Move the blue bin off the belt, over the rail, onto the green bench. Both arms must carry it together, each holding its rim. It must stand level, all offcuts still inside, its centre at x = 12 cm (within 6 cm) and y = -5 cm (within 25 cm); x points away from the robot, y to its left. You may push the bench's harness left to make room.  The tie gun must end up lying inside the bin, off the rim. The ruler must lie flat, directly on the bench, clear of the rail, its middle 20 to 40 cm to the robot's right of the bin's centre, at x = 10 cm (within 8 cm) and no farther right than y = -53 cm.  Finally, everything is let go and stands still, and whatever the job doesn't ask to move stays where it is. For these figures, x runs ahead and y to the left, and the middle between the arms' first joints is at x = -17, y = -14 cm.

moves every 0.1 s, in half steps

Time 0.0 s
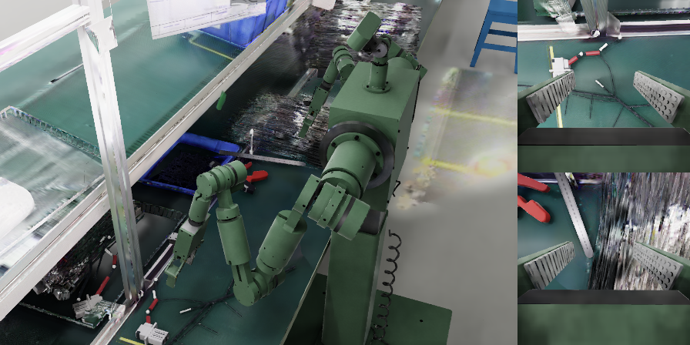C534 R544793739469595511536501593087e593781729 L446792548473596512541500591087e495776521

R477508492499494498492
R455514484500488496493
R430524477500480496486e496486532
R407530469500472494491e490478543
R411532472501474491483
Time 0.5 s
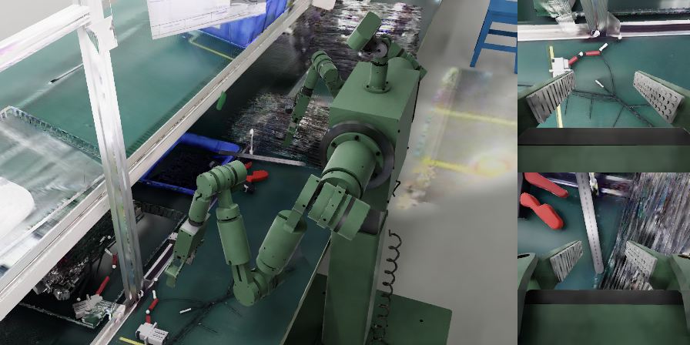C534 R526799732472596505519500598067e590778733 L446792548473596512541500591087e495776521

R409530473501474493491
R433522478500480496491e472470533
R455514484500488496500e484470541
R480508498501494497500
hold
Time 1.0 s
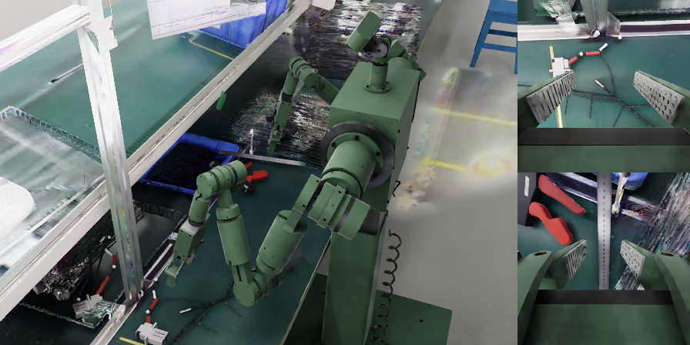C534 R512803728475597501505500600056e585772739 L446792548473596512541500591087e495776521

hold
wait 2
R496516500
R492530501
R492538501502500499494e521496526
R492540501502500499494e524490531
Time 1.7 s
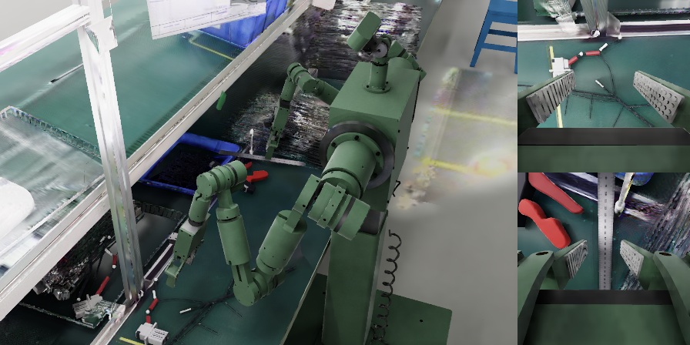C534 R510810728475597502505500600051e588772741 L446792548473596512541500591087e495776521

R495536504501500497493
R494532502
R498518501500500500468
R502504499500500500469e506494515
R500500500500500500481e503492514
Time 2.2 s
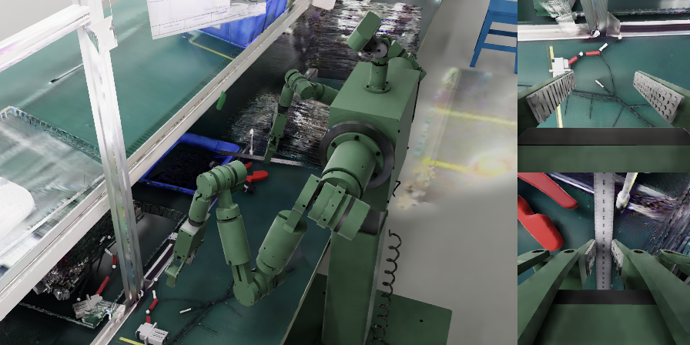C534 R509815728476597502505499600025e590772744 L446792548473596512541500591087e495776521

R499500503500500500492
R500500500500500500492
R500500500500500500492
R506484500
R513468501
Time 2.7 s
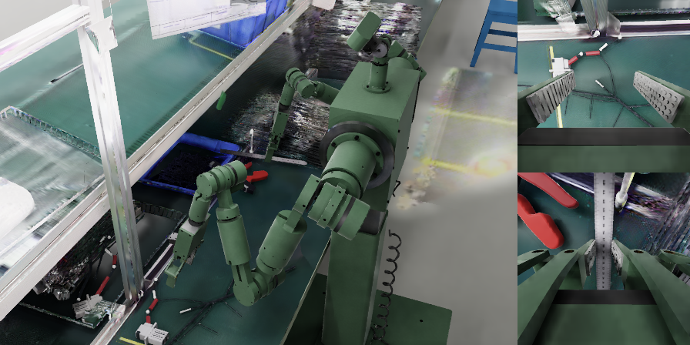C534 R510813728476597502505499600025e590771745 L446792548473596512541500591087e495776521

R513466499
R512468497e495480524
R504482498e498484522
R500496504
hold
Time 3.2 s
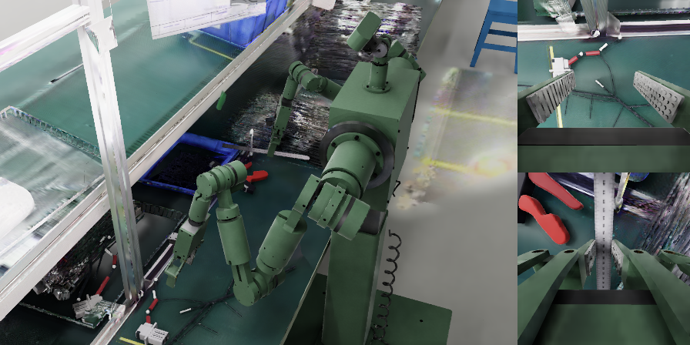C534 R512808728475597502505499600025e589769747 L446792548473596512541500591087e495776521

hold
R513500484499506498490
R526502470498510496490
R544504449498514494490
R558506435499520492490
R569514437498522490490
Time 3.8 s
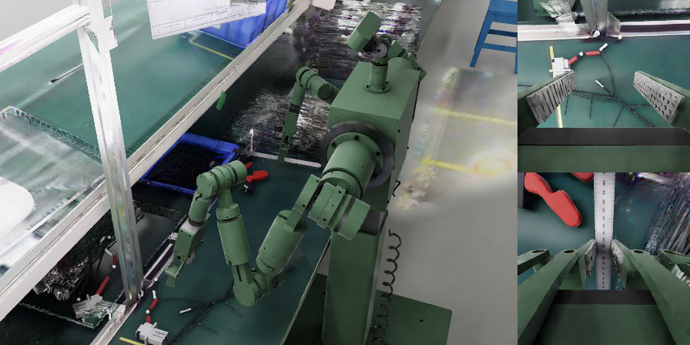C534 R524809717482598504520500598025e589773740 L446792548473596512541500591087e495776521

R580522443495524489490
R575524461496524491490
R565524473496520491490
R543524484498512494490
R522522491499508498490
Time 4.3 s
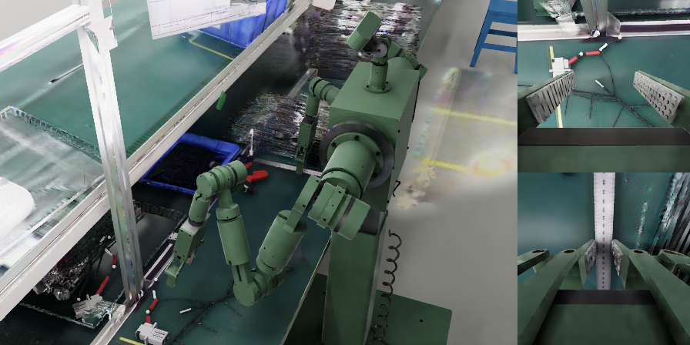C534 R540815708490599504537500593025e595780732 L446792548473596512541500591087e495776521

R514520497
R506518498
R503510501501500497527
R503504501501500497527
R499500498500500500521
